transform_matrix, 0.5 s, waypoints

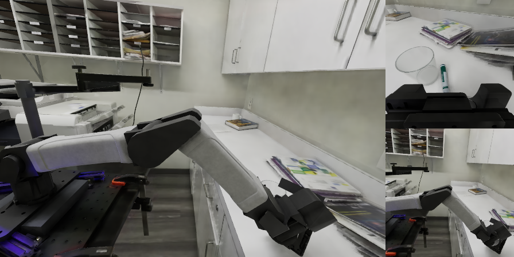R 636 37 12, 61 58 -54, 68 -73 -1, 48. Camera 338 -290 431, 3 95 -32, 100 0 7
matrix: 0.401 0.685 0.609 0.636 0.361 -0.729 0.582 0.037 0.842 -0.013 -0.539 0.012; gripper: 0.048

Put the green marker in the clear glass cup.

matrix: 0.409 0.685 0.603 0.637 0.373 -0.728 0.575 0.044 0.833 -0.010 -0.553 0.008
